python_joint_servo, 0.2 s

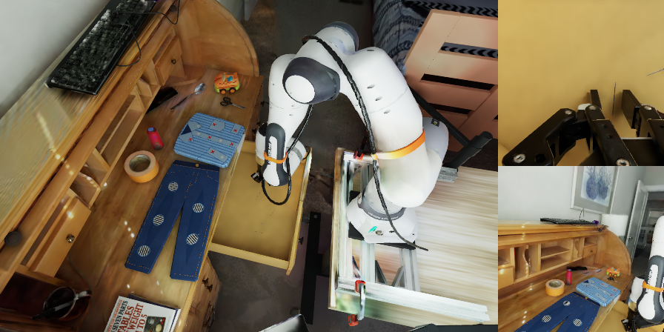R joints -21 45 -1 -141 0 187 20, 373 -159 22, -1 -1 -100, 67 74 -2, 29. Camera 315 458 1109, 11 -52 -85, -98 -20 0
arm.servo_j([-0.374, 0.784, -0.015, -2.460, -0.003, 3.260, 0.341])
arm.gripper.move(0.029)

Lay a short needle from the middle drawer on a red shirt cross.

arm.servo_j([-0.400, 0.791, 0.004, -2.453, -0.005, 3.259, 0.341])
